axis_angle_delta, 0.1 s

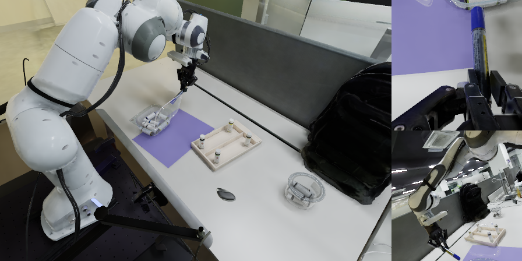R 607 230 146, -32 -1 -95, -3 100 0, 17. Camera 43 -510 753, 47 54 -70, 75 -66 0

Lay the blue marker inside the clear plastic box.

position: -8.4 1.3 -0.6; rotation: 0.02 0.98 -0.21 11.3; gripper: 0.0
